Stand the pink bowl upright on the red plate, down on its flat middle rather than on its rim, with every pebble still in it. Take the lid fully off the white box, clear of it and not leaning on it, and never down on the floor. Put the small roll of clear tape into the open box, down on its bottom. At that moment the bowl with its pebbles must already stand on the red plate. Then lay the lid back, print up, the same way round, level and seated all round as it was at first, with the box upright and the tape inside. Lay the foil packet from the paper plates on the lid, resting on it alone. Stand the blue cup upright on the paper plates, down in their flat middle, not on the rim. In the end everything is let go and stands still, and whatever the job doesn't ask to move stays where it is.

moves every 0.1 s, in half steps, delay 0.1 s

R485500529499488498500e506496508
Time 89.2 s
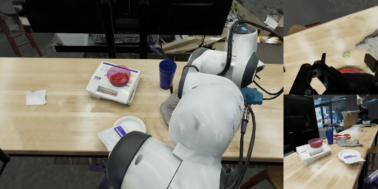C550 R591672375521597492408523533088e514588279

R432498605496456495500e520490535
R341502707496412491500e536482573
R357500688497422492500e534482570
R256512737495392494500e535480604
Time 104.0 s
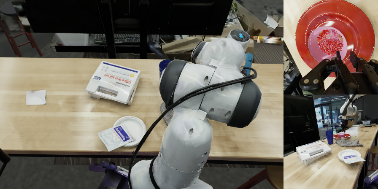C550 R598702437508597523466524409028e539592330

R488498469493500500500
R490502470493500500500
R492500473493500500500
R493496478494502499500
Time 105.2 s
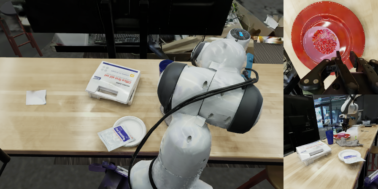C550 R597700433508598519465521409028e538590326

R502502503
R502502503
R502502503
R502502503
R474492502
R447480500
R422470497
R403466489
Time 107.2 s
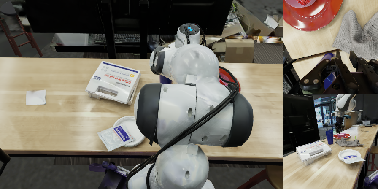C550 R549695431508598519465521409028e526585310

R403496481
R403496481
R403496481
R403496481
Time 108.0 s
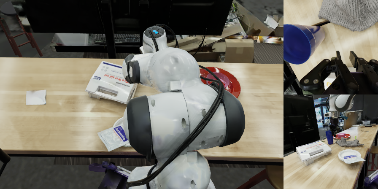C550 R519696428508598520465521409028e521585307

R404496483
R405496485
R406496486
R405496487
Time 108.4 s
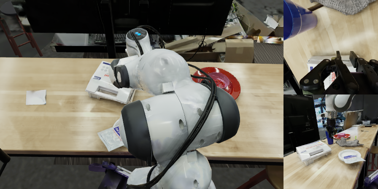C550 R504696426508598520465521409028e520585306

R403496491
R401496495
R399498499
R398502502
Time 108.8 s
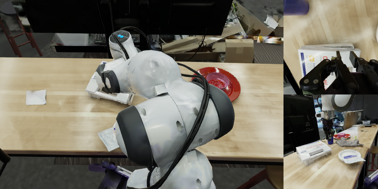C550 R490696423508597521465522409028e518585306

R397504504
R398508505
R404510506
R414510506
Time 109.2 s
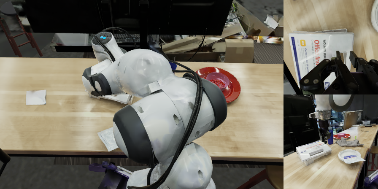C550 R476696422509597521465523409028e516586309

R428510508
R445508507
R455508507
R460508508
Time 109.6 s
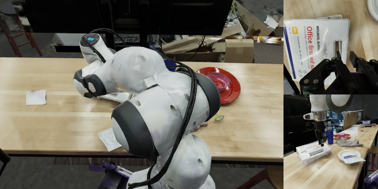C550 R467698421508597521465522409028e515586313

R465508507
R466508506
R468508504
R469508506
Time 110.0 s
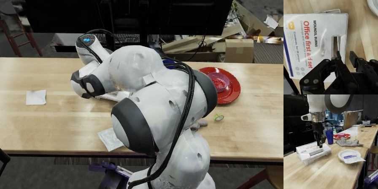C550 R463699421508597521465522409028e515587315

R469508506
R474508505
R478506504
R484502505
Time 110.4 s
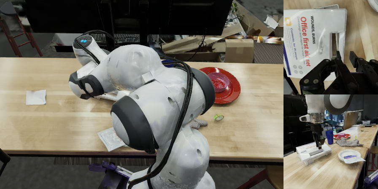C550 R460700421508598521465522409028e514587317

R486500505
R488500507
R489500506
R492502503
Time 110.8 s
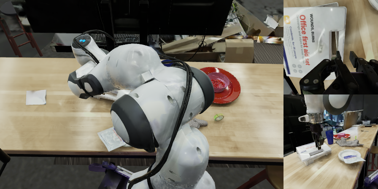C550 R459700422508598520465522409028e514587318

R497502502
hold
hold
hold
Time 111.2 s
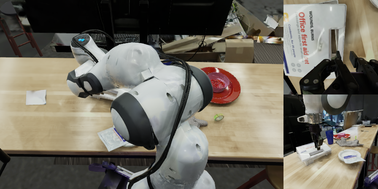C550 R458700422508598519465521409028e514588319

hold
hold
hold
R502520503
R505538506
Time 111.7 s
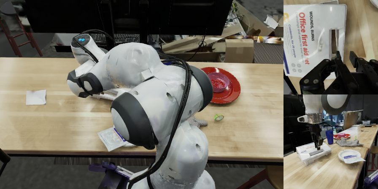C550 R458700422508598519465521409028e514588320

R504550509
R502554509
R496550511
R494542509502498506500
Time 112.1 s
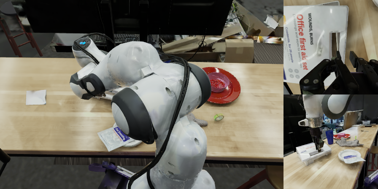C550 R460706423510598518465521409028e514589323

R494534509502498506500
R493522508504498505500
R495518506504500505500
R493518508504500505500
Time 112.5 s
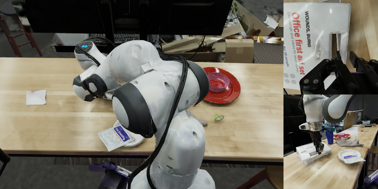C550 R460710424510598518466520408028e514590327

R493522508505500506500
R493522508505500506500
R494520505504498505500
R494514502504498505500
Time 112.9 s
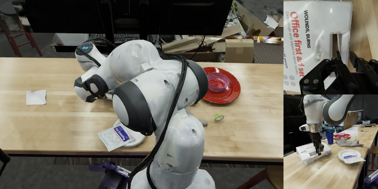C550 R460712425510598518465520408028e514591328

R494508502504498505500
R494506502504500505500
R494504502504500505500
R494504502504500505500
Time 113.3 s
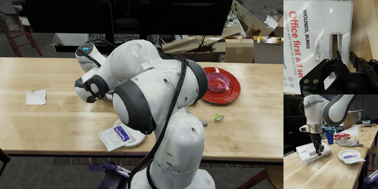C550 R460713425510598518465520408028e514591329

R494504499
R498506497
R500504497
hold
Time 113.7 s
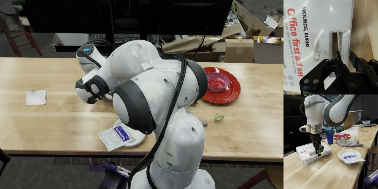C550 R459713425508598519465521409028e514591329

hold
hold
hold
R500498500500500500471
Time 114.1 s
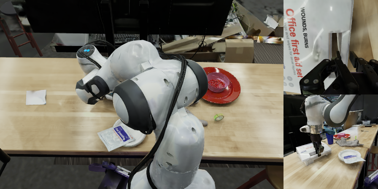C550 R459714425508598519465521409028e514591329

R500498500500500500471
R502498499500500500474
R502498499500500500481
R502498499500500500481
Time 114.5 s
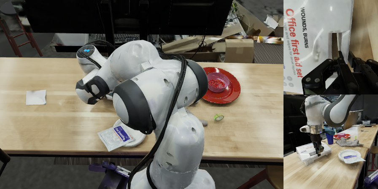C550 R459714425508598519465521409019e514591329

R503498500500500500481
R502484499
R500472500
R500444500
R500418500
R502426499
R502444496
R501468492496496498490
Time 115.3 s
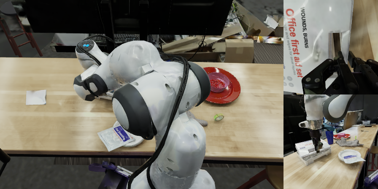C550 R459706426507597522463523410019e514589325

R500484490494496499490
R498490494494496499490
R499494498
R501496502
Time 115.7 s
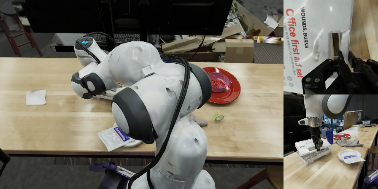C550 R459704424507598520465521409019e514589323

hold
hold
hold
hold
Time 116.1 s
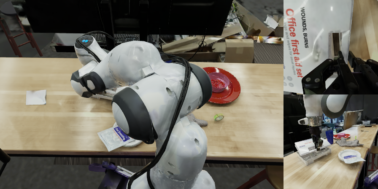C550 R460703425507598519466521408019e514589323

hold
R479500479
R459500456498498501490
R441500437
R434500424
R437500417500500500490
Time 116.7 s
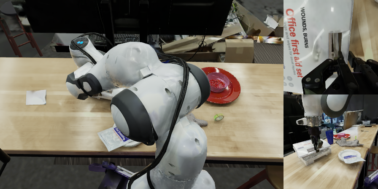C550 R453703420506598518468519407019e513589322

R440500415
R445500416499502498490
R447500417
R446500420500502500490
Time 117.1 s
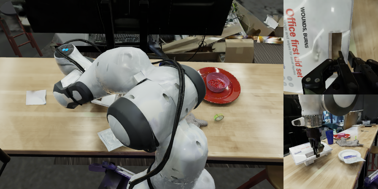C550 R442703409505599516470517406019e511588318

R446500420
R446500420500502500490
R446500420
R445500421500504500490
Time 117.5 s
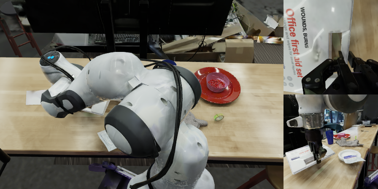C550 R432703397505599515472516405019e510588316

R445500421
R444500424500504500490
R443500425500502500490
R438502426
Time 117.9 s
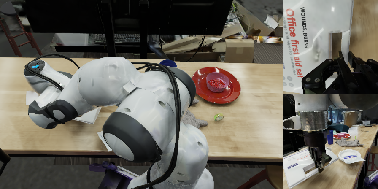C550 R423704386504599514474515405019e508588314

R437504427498502501490
R441526437
R447548447
R461576469
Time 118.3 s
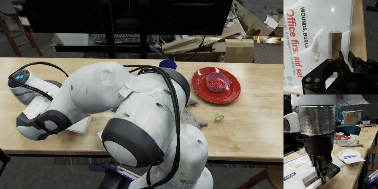C550 R415704374504599513475514404019e506588314

R471598489
R476608501
R479594506
R484576505
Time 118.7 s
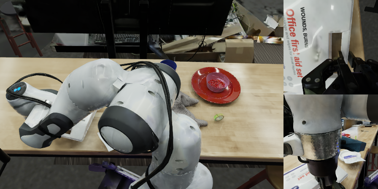C550 R413715371506599513475514404019e504590321

R485550504
R484530502504502505490
R484518502504502505490
R484512502505502504490
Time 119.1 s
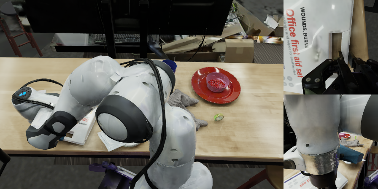C550 R413722371506599511474512404019e502593327

R485510504506502505514
R485510504505502504510
R487502503505502504510
R490496500
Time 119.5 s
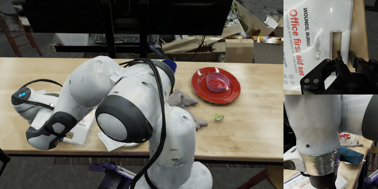C550 R412722371505599512474513404027e501593327

R492470496
R495446494
R499410486501502502539
R505382476500500500539
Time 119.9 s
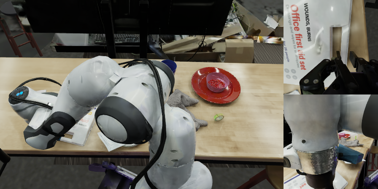C550 R409718372503599513473513405030e502592325

R513402480500498497537
R519434485501498494527
R523472490498498494518
R523496490496498495508
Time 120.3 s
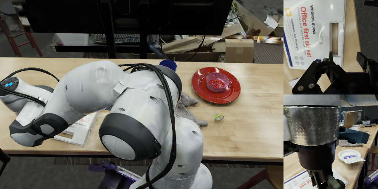C550 R408705370502599515472515405064e504589316

R520504493495498496500
R520504493495498496500
R517504492
R512502493
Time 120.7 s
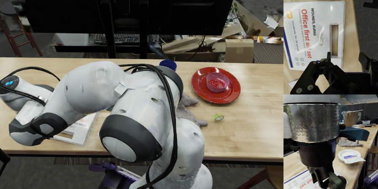C550 R409705370503599513472513405068e505589315

R508500494
R505498496
R503496500
R501496502
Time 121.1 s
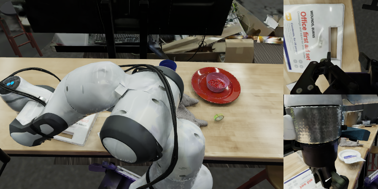C550 R410705369504599512473513405068e505588315

hold
hold
hold
hold
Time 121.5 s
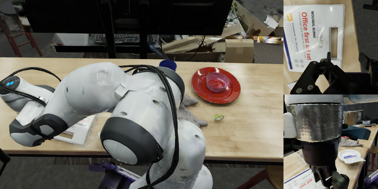C550 R410705369504599513473513405068e505588314

R528500504500504500500
R557500509498510501500
R584498514500514500500
R597496519501516502500
R603492519504516502500
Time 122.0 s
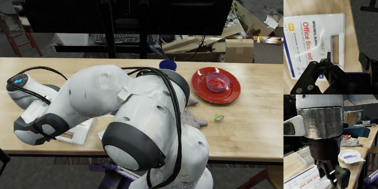C550 R418705370505599510468511406068e507587310

R602492518505516504500
R600492519506516505500
R599492520508516507500
R597494521508516507500
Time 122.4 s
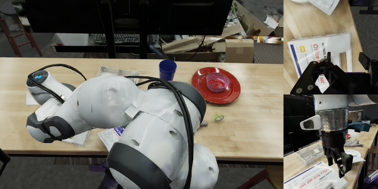C550 R433705372507599508460510409068e512586299

R597494521506516505500
R597494521506516505500
R594494521505514506500
R596496520505514506500
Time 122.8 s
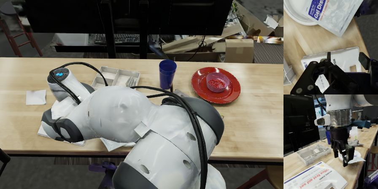C550 R448704374506600507452509413068e516586290

R596496520505516506500
R596496520506516505500
R594494521505516504500
R594494521505516504500
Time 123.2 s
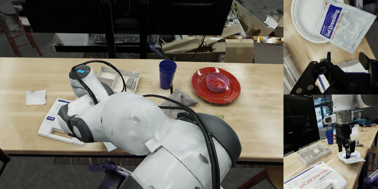C550 R463704376506600506445508417068e519587283

R593494519504516505500
R595496518504516505500
R596496517502514503500
R596496517502514503500
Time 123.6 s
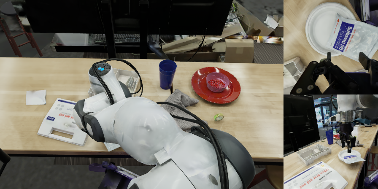C550 R477704379505600506437508422068e521588277

R596494517502516503500
R598494516501516502500
R599494515501516502500
R601494516500514500500
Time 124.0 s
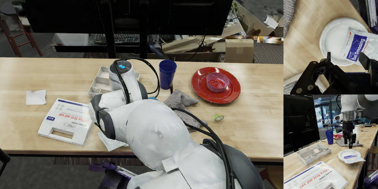C550 R491704381503600506430506428068e522589273

R603494516499514498500
R605494515499514498500
R606494517499514498500
R606496517500514497500
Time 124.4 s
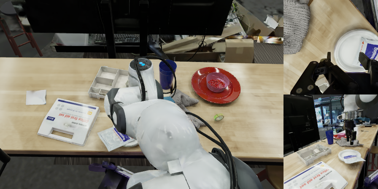C550 R506703383502600505424505435068e521590272

R605496515499514496500
R605496515498514497500
R603496516498516497500
R605496518498516497500
